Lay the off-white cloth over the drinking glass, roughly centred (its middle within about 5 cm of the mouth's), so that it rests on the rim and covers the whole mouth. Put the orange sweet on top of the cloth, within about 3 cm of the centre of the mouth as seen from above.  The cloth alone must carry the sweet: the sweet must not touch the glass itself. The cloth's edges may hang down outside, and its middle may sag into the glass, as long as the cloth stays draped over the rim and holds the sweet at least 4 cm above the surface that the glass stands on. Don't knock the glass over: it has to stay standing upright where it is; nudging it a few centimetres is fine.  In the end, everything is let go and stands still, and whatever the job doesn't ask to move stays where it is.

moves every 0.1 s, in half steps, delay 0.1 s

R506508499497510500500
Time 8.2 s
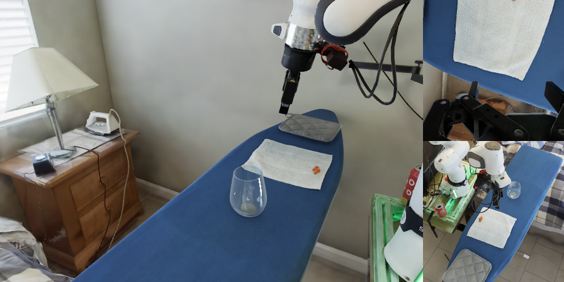C525 R551566434490597524471520407087e643471342

R514516498496518502500
R524528497493532503492
R532538496490542503492
R535544495490550503489
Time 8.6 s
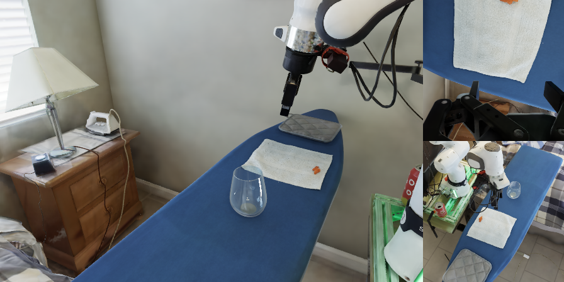C525 R553568434492597523463518409082e642471341

R536546494490554503500
R535546493490556503491
R533546494489556505495
R531546495491556506491
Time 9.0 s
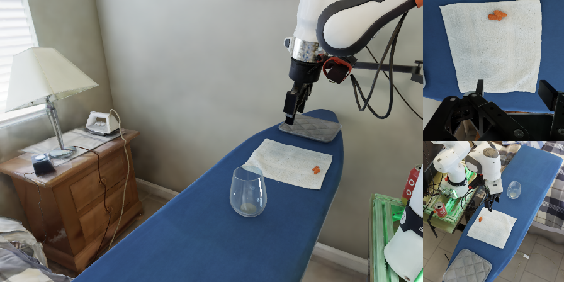C525 R558574433496598520444514419074e640470340

R532548496491556506495
R532548496491556506491
R531548495489556505495
R531548495489556505491
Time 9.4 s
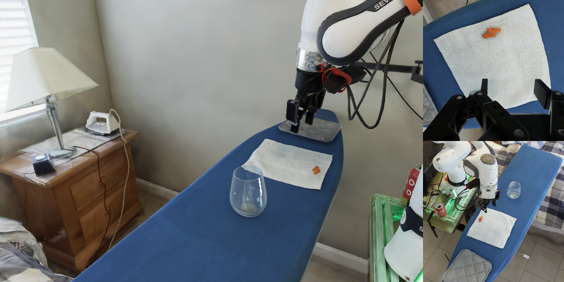C525 R565582432500599514422508439062e636469340

R531546495490556503500
R532548496492556504492
R532548496492556504500
R532548496491556506491
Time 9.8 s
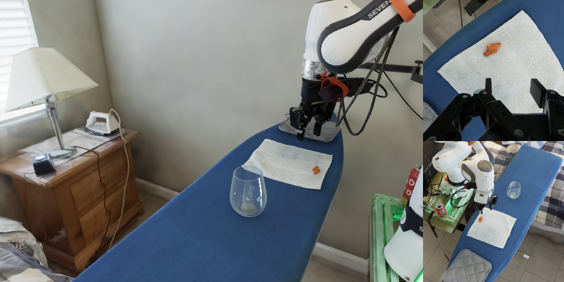C525 R571588431501600509408505461053e633468341

R532548496489556505495
R531546495489554505491
R530546496490552503500
R524538497493544503495
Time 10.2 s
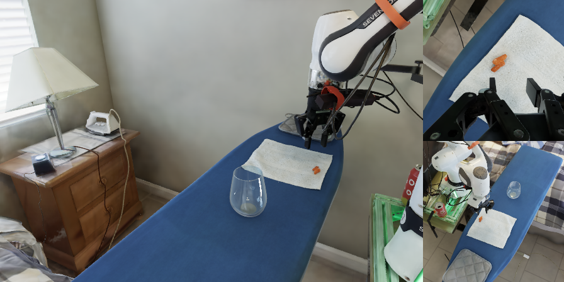C525 R576595430501600503401502486043e629467343

R518530498495536504500
R510520500496524502500
R502510501498514503500
R499504502500510503500
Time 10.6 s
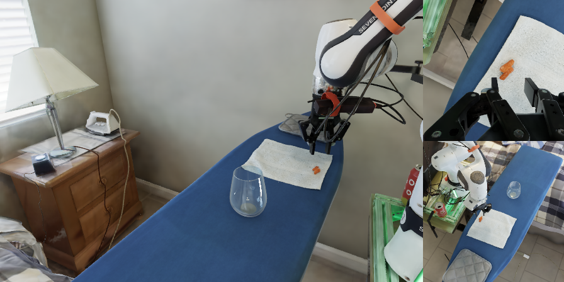C525 R579599429501600500400501501040e626466345

R498502503500508503500
R499502502500506503500
hold
hold
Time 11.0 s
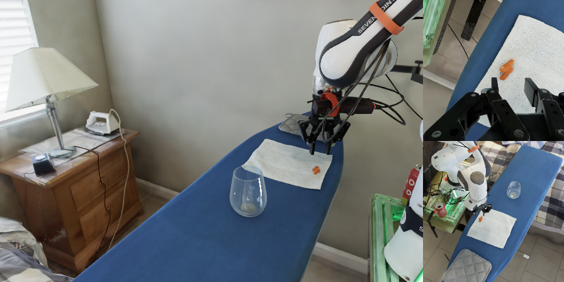C525 R579599430501600500400501503040e626466346

hold
hold
hold
hold
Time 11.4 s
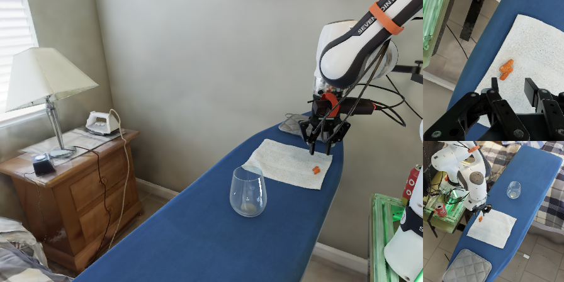C525 R579600430500600500400500505040e626466346

hold
R500504500500510500500
R500508500500520500500
R500512500500530500500
R498516499500536500500
R498518499498540499500
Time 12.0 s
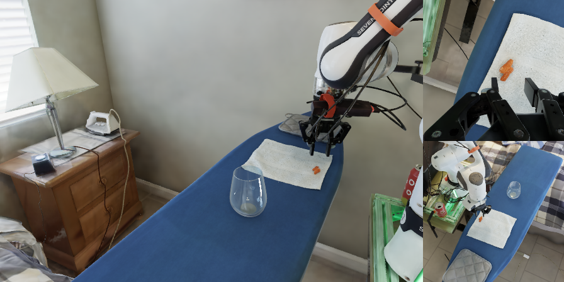C525 R579601430499600500401499515040e625466346

R498518496500542497500
R497520498500542497500
R497520498500542497500
R498520499500542497500
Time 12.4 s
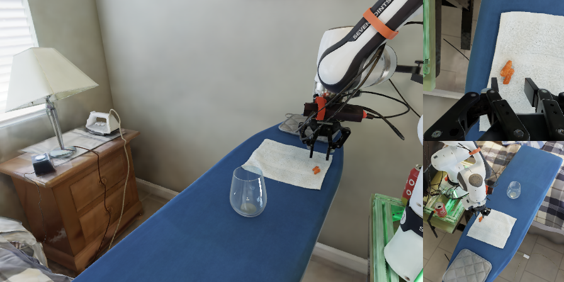C525 R579603430499600500407499537040e623465348

R498518499501544498500
R498518499501542498500
R498518496501540498500
R498522496500528497500
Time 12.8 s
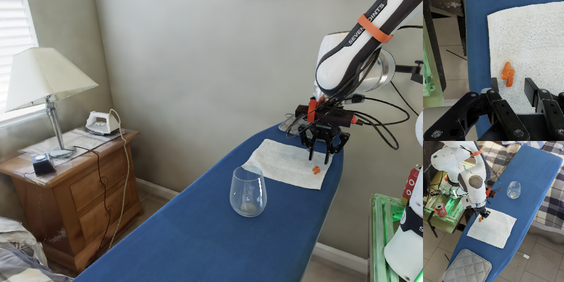C525 R579606430499600500418499557040e620465350

R498524496500518497500
R497522498500510497500
R497520498
R496520499
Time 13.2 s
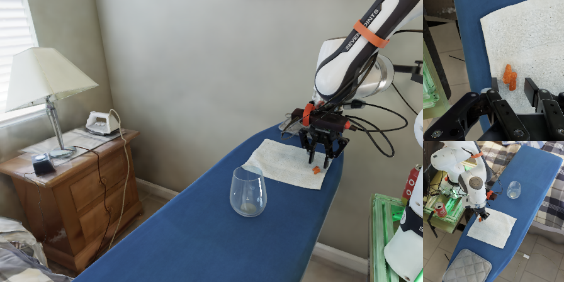C525 R580609429500600500424499565040e618464353

R496520499
R497522498
R497518498
R497512498
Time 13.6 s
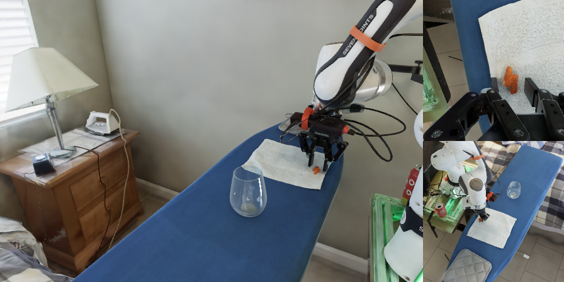C525 R580612429500600500425500566040e616464356

R497506498
R496500499
R494498498
R496498499
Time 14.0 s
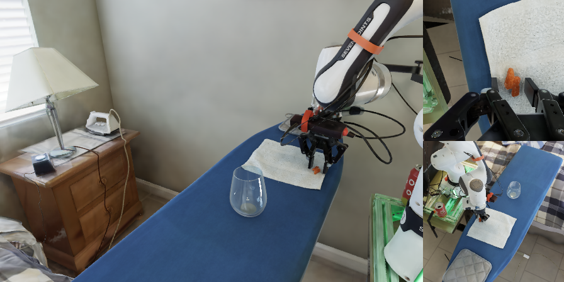C525 R580613429500600500425500566040e615464358

hold
hold
hold
hold
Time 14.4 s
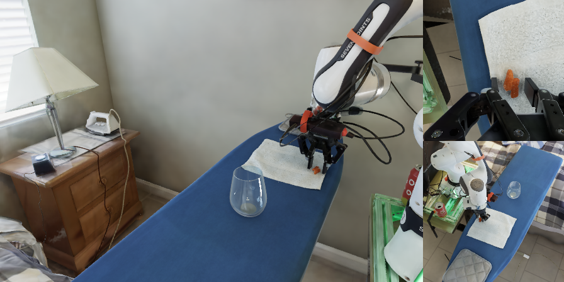C525 R579613429500600500424500565040e615464358

R499498502500500500460
R499498502500500500460
R499498502500500500462
R499498502500500500473
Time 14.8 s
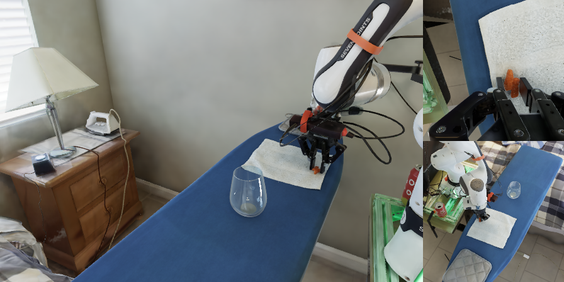C525 R579613429500600500424500565023e615464358

R500498500499500502482
R500500500499500502483
R500500500500500500483
hold
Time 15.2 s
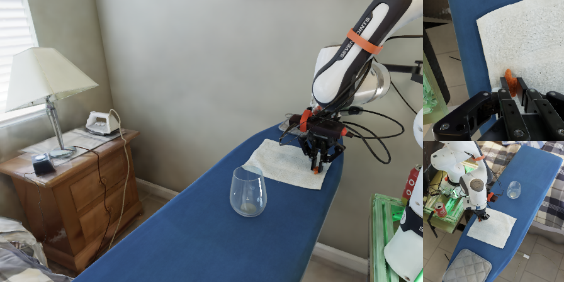C525 R579613429500600500425500566017e615464358

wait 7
R501480498500494500490
R501460498500490500490
R502434504500466500490
R505416511500444500490
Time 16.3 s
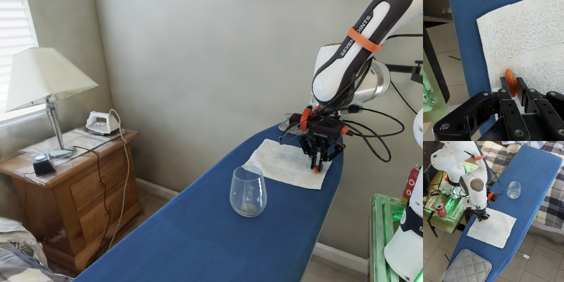C525 R579611430500600500423500564017e616464356

R511426532500426500490
R521446554500416500490
R528470571498410499490
R531490581497408498490
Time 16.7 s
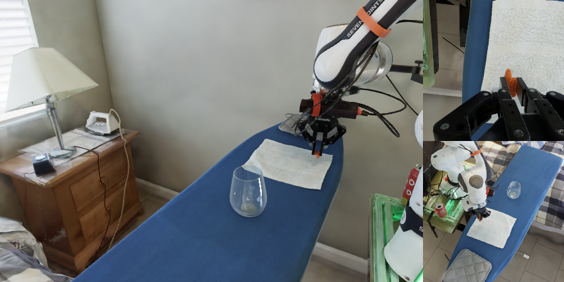C525 R579602434500600501408499539017e620465349

R531500588495408497490
R529506594496406495490
R528508598495406494490
R527510600497406493490
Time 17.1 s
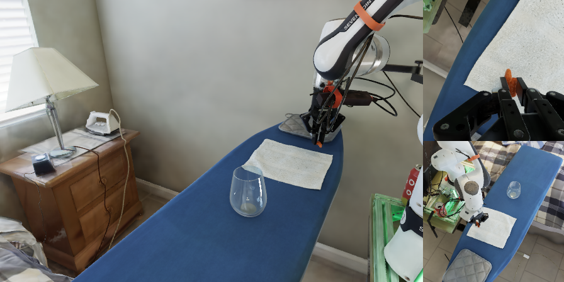C525 R583599446498600502400498494017e621464356

R529510601497406493490
R529508601497406493490
R526512592496410495490
R520516583495414497490
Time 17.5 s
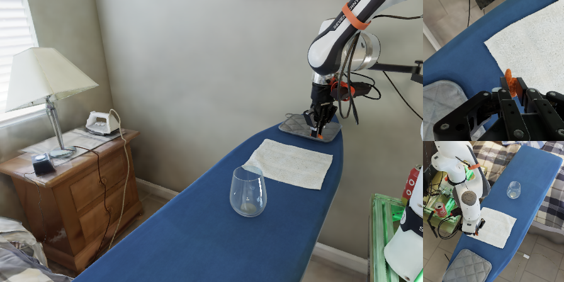C525 R588599461499600502417500444017e616465368

R513540561495426497490
R507562542495434497490
R502568526497450498490
R501568520498464499490
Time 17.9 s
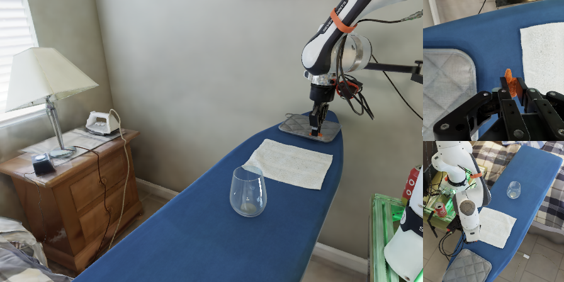C525 R590603469500600500443500418017e611466377

R501558516500480500490
R501548516502490501490
R500530514
R500518514
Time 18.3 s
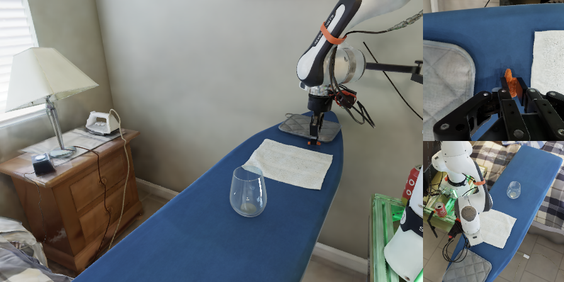C525 R590611470501600499452499412017e606468383

R498508513
R497504510
R497504510
R499504509
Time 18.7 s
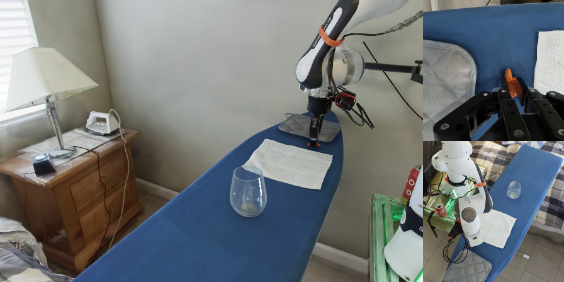C525 R590612470501600499453499412017e605469385

R500504507
R501504506
R502502504
hold
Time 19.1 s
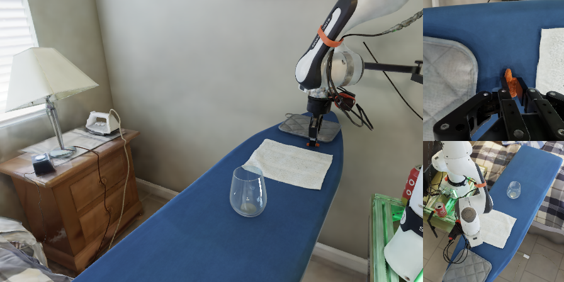C525 R590612471500600500453500412017e605469385

hold
hold
hold
hold
R500500497500500500514
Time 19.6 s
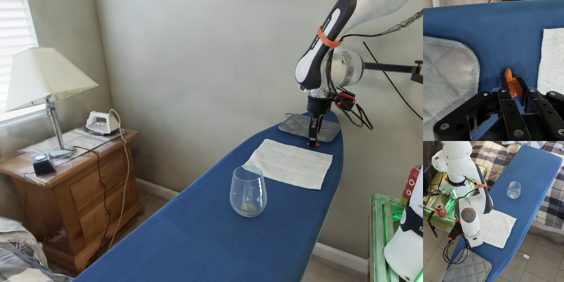C525 R590613471500600500453500412017e604469385

R500500497500500500512
R501500498500500500512
R501500498500500500505
hold
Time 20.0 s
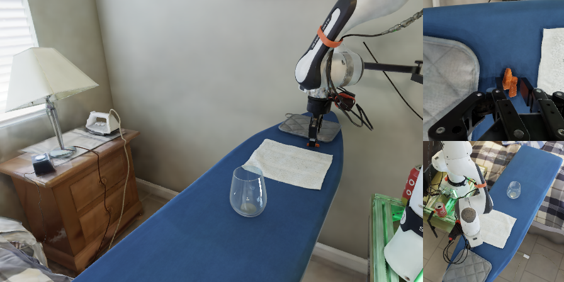C525 R590613471500600500453500412029e605469385

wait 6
R501472498
R500444497
R487410481
R472382460
R445402425
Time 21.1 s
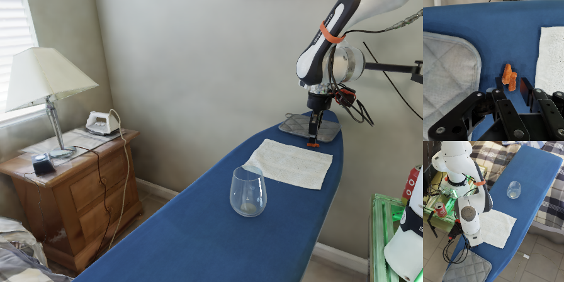C525 R590609472499600501454500411029e606468383

R426434394
R414470368
R411494356
R414500356
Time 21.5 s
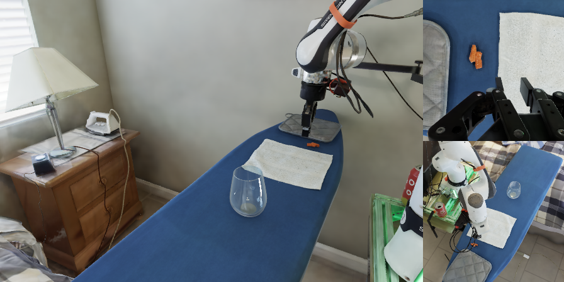C525 R579598462498600500455499411029e614465371

R416500362
R416498370
R418498373
R421498380505502496500
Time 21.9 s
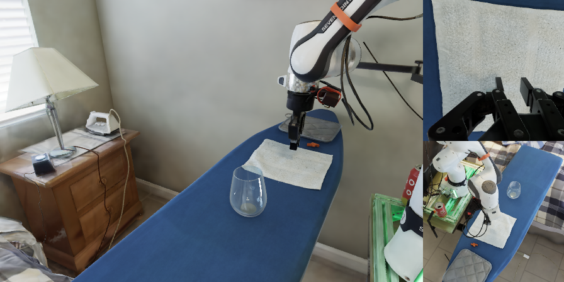C525 R563600440499600498455497411029e617464363

R422500386504502498500
R435498405506504499500
R448498424504506501500
R470496452504506501500
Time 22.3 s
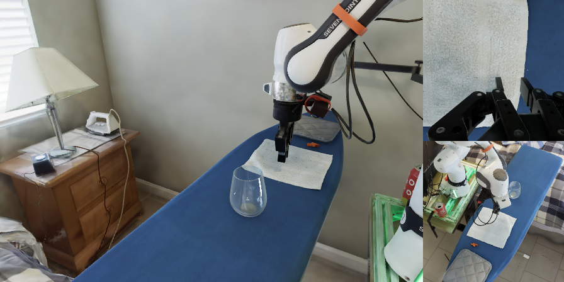C525 R550601424501600499457499410029e617464359

R487494474502508501500
R498494489502508501500
R500494493502508501500
R502494494502506501500
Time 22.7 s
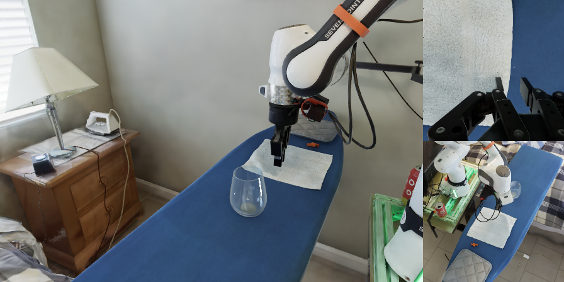C525 R548601420500600499456499410029e617464358

R502494494503506500500
R502494494
R502496494
R502496497
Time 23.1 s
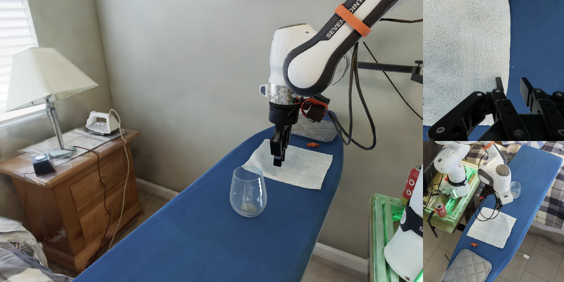C525 R547601419500600499454499411029e618464358

R504498501
R505500503
R504500505
R504502505
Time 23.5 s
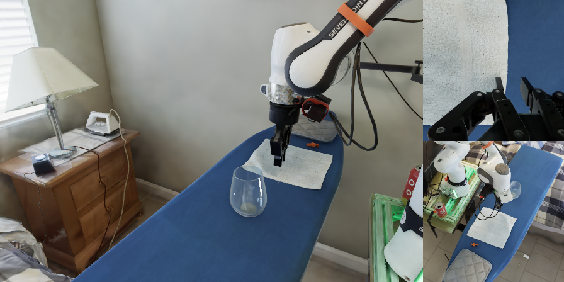C525 R548600419500600500454500411029e619464357

hold
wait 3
R502520501
R500536500
R499536502
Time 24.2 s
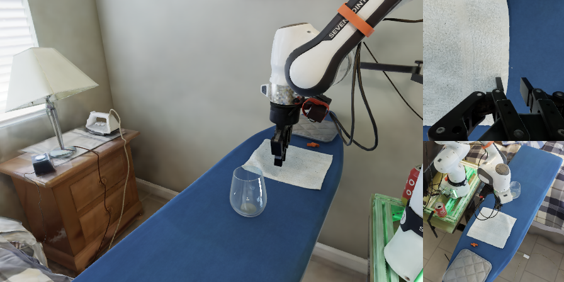C525 R548601419500600500454500411029e618464357

R498544503
R495542504
R495542504
R497532505
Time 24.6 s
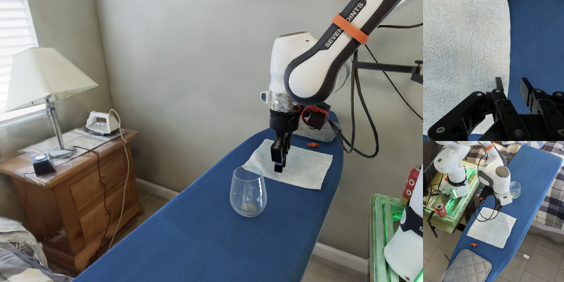C525 R548606418501600500454500411029e615464360

R497528505
R495526507
R495526507
R497526505
